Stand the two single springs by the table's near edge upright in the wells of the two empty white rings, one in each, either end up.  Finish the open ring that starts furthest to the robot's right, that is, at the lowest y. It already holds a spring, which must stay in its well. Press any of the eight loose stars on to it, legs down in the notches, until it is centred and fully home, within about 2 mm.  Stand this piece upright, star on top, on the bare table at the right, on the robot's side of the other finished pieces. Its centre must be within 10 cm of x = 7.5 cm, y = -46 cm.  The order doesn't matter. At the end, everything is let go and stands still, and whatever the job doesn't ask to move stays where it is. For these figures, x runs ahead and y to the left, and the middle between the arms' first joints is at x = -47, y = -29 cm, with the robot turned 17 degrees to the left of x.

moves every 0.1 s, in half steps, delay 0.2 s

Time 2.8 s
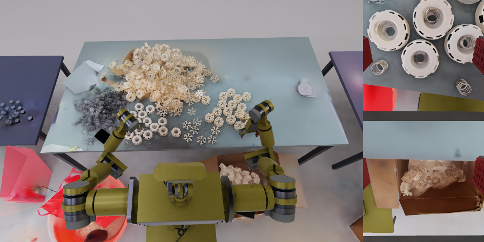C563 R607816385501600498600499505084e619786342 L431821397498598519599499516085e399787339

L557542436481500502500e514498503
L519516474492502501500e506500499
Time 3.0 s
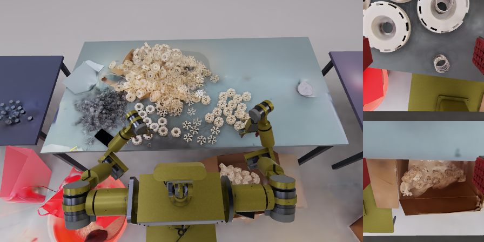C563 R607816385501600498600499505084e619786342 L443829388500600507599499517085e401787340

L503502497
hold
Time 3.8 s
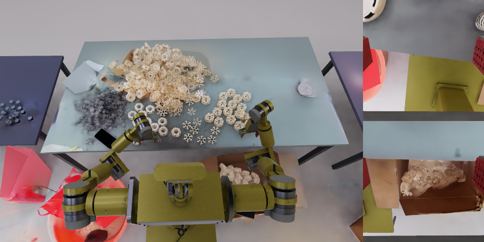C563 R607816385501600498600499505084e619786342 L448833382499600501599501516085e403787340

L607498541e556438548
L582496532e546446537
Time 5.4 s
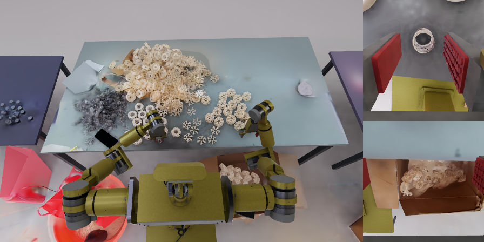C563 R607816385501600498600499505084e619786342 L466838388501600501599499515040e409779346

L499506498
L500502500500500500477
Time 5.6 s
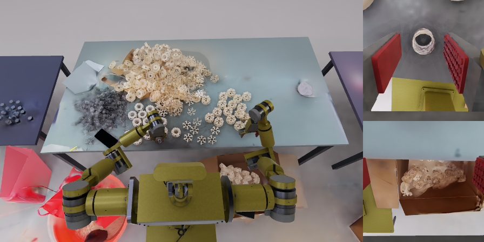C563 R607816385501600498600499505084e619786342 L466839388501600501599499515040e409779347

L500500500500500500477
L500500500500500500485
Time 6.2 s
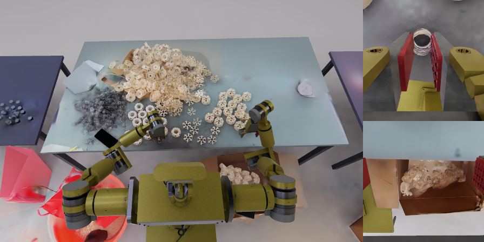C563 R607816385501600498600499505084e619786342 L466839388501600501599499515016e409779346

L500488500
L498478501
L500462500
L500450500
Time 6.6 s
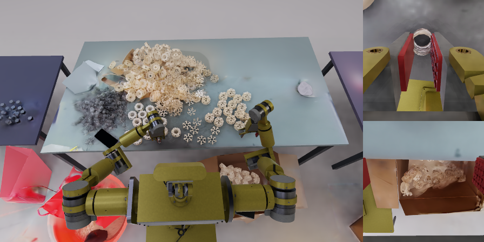C563 R607816385501600498600499505084e619786342 L465838388501600501599499515016e409779347

L501470502
L501492502
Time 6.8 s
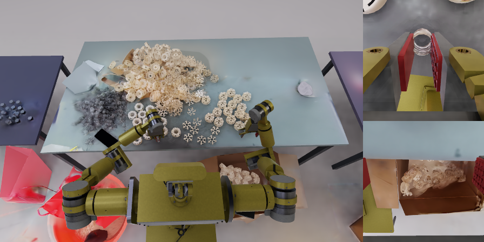C563 R607816385501600498600499505084e619786342 L464835388500600501599500516016e409778347

hold
hold
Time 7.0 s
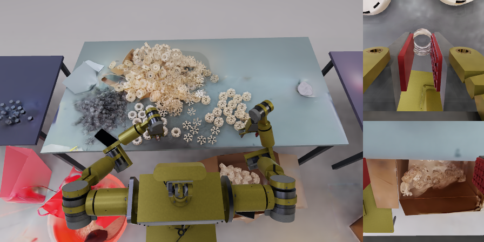C563 R607816385501600498600499505084e619786342 L464831389500600501599500516016e409776349

hold
L457502506e474510496
L356502514497500499500e409530481
L282496514e365538465
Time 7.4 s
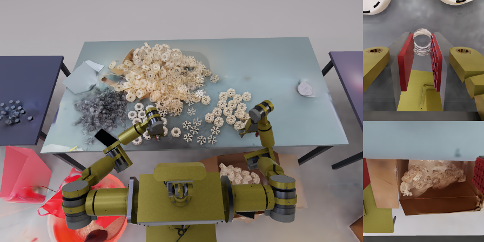C563 R607816385501600498600499505084e619786342 L463831389501600501599499515016e407777348

L313490507503496503500e387526466
L416496502e449510483
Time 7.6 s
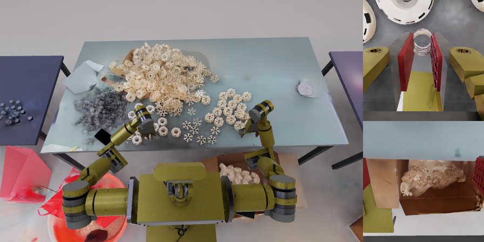C563 R607816385501600498600499505084e619786342 L445830390501600500599499514016e397780346

L487500499
hold
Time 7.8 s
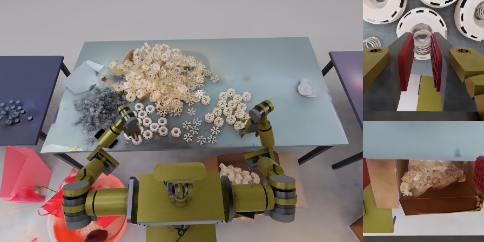C563 R607816385501600498600499505084e619786342 L427829391499600501599501517016e387782343

hold
hold
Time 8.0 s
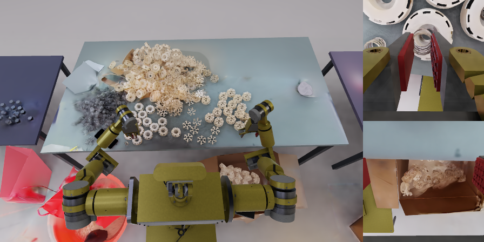C563 R607816385501600498600499505084e619786342 L426829391499600502599501517016e386782342

L502508499e499502498
L509522496e498506494
L508524494e498506494
L503512497e498502496
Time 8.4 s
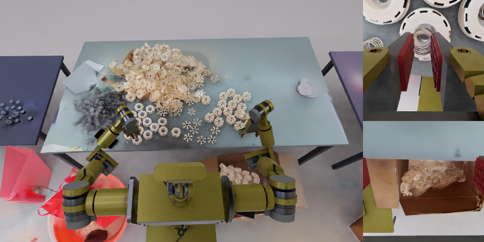C563 R607816385501600498600499505084e619786342 L428831391500600502599500516016e386783342

hold
hold
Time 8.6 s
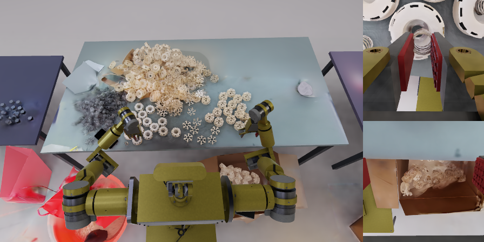C563 R607816385501600498600499505084e619786342 L430833390500600501599499515016e386783341

hold
hold
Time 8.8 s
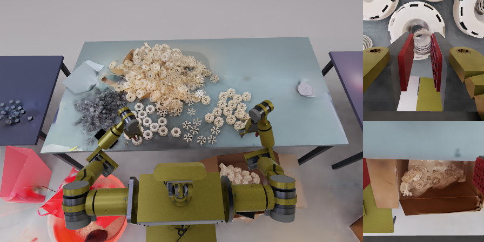C563 R607816385501600498600499505084e619786342 L430833390500600501599500515016e386783341

L498500501
L496502502
L496504502
L496504502
L496504502
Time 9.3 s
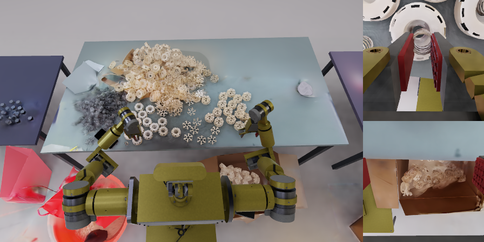C563 R607816385501600498600499505084e619786342 L429833390500600501599500516016e386783341

L498504501
L498502501497502499500
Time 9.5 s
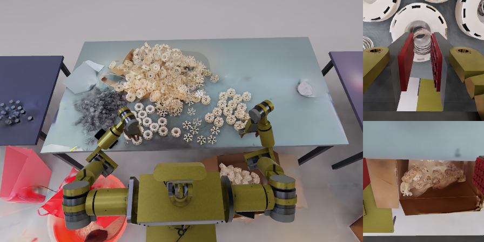C563 R607816385501600498600499505084e619786342 L429834390500600501599500516016e386783341

L496502500
L494502502
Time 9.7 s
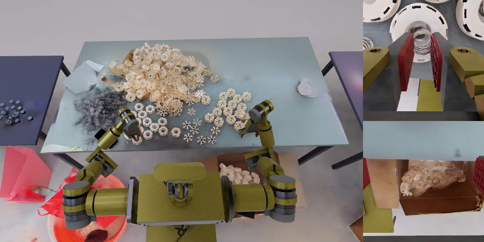C563 R607816385501600498600499505084e619786342 L429834390500600501599500515016e385783341

L496504502
hold
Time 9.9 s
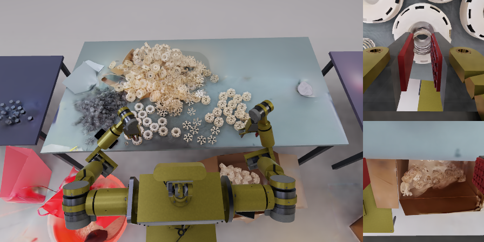C563 R607816385501600498600499505084e619786342 L428835390500600500599500515016e385783341

L500502500
L500504500
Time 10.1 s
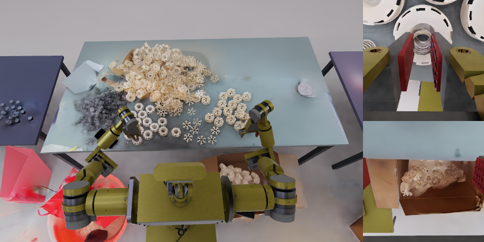C563 R607816385501600498600499505084e619786342 L428835391500600500599500515016e385783341

L500504500
L500504500
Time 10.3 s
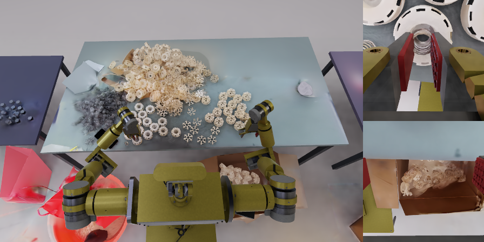C563 R607816385501600498600499505084e619786342 L428835391500600500599500515016e385783341

L500504500
L498506501
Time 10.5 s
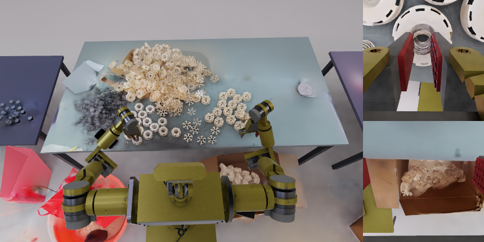C563 R607816385501600498600499505084e619786342 L428835391500600500599499515016e385784341

L498506501
L500504500
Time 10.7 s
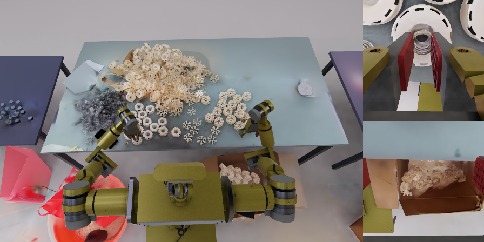C563 R607816385501600498600499505084e619786342 L428836391501600500599499515016e385784341

L500504500
L499504498
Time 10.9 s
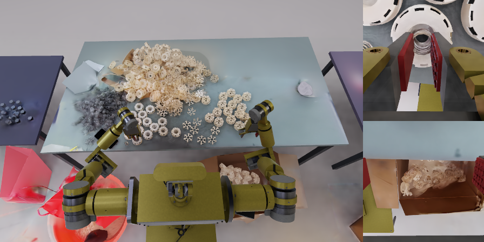C563 R607816385501600498600499505084e619786342 L428836391501600500599499515016e384784341

L499504498
L500506500
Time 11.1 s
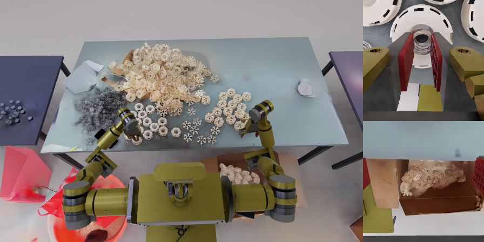C563 R607816385501600498600499505084e619786342 L428837391501600500599499515016e384784340

L500506500
L500504500
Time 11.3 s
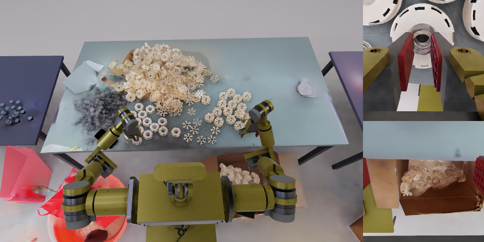C563 R607816385501600498600499505084e619786342 L428837390501600500599499515016e384784340

hold
hold
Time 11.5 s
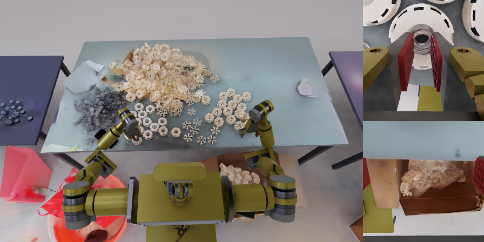C563 R607816385501600498600499505084e619786342 L428838390501600500599499515016e384784340

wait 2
L500500500500500500526
L500500500500500500526
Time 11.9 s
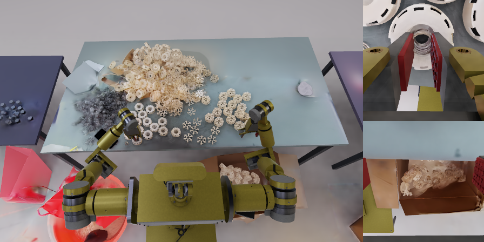C563 R607816385501600498600499505084e619786342 L428838390501600500599499515016e384784340

L500500500500500500518
hold
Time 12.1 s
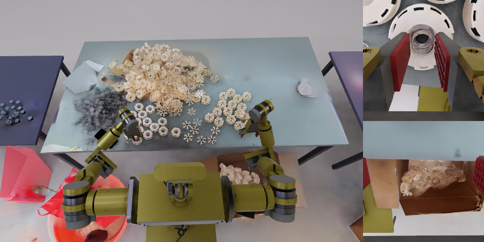C563 R607816385501600498600499505084e619786342 L428838390501600500599499515031e384784340

hold
hold
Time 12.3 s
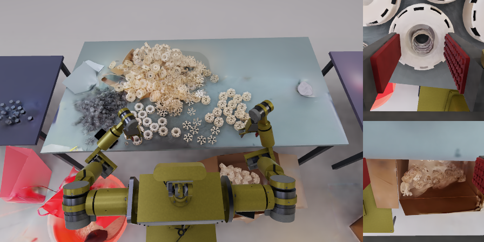C563 R607816385501600498600499505084e619786342 L428838390501600500599499515041e384784340

hold
L500490500
L500480500
L500468500
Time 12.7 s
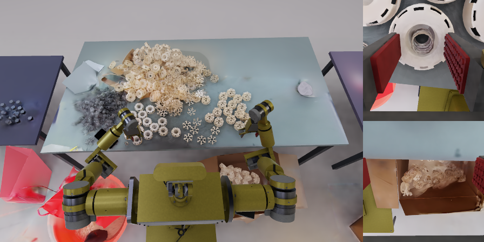C563 R607816385501600498600499505084e619786342 L428838390501600500599499515041e384784340

L501458502
L501474502
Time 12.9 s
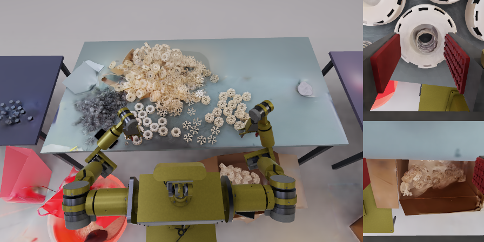C563 R607816385501600498600499505084e619786342 L427836390500600500599500515041e384784341

L501492502
hold
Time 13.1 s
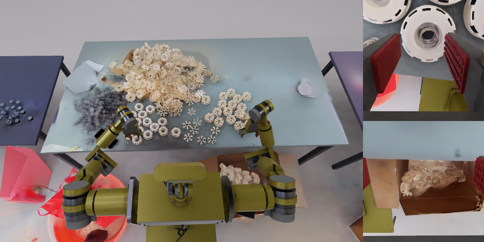C563 R607816385501600498600499505084e619786342 L427832391499600500599500515041e385782342

hold
L467506488500492500500e477512482
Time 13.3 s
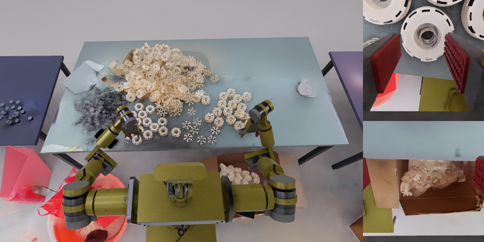C563 R607816385501600498600499505084e619786342 L427831391500600500599500515041e385782342

L402512464500476500500e435530450
L390510458501476502500e427530442
L447506477501490502500e463514470
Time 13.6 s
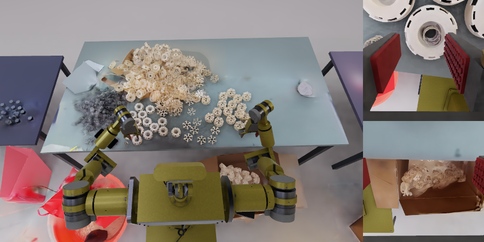C563 R607816385501600498600499505084e619786342 L422831389501600501598499520041e381783340

L489504494
hold
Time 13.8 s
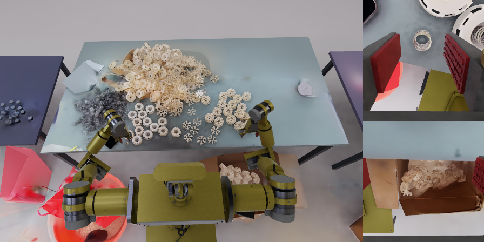C563 R607816385501600498600499505084e619786342 L410832385499600501596501528041e375786335

hold
hold
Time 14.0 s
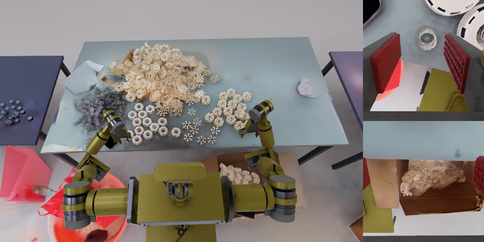C563 R607816385501600498600499505084e619786342 L410832385499600501596501528041e374786334

L504506498
L506512498
L506516498
L506518498
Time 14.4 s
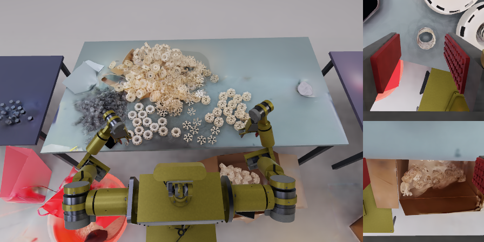C563 R607816385501600498600499505084e619786342 L410833384499600501596501528041e374786334

L501518497
L499518498
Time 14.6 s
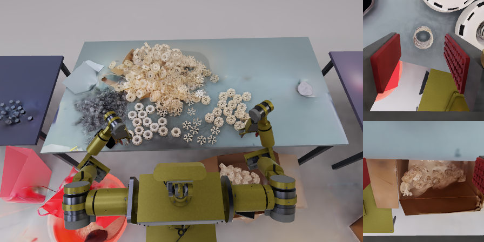C563 R607816385501600498600499505084e619786342 L411835384500600501596500528041e374787333

L500516500
L500512500
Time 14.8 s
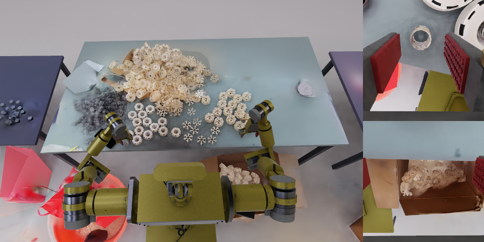C563 R607816385501600498600499505084e619786342 L412837384500600501596500528041e374788332

L500508500
L500506500
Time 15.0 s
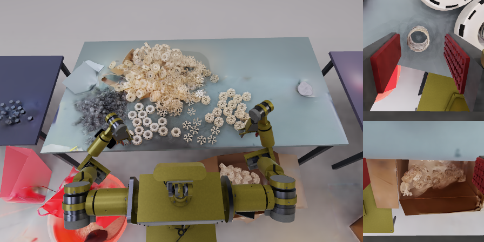C563 R607816385501600498600499505084e619786342 L412838384500600501596500528041e374789332

L500502500502498499477
L500500500502498499477
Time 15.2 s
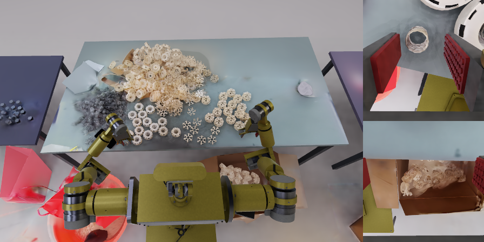C563 R607816385501600498600499505084e619786342 L413839384500600501596500528041e374789331

L500500500500500500485
hold
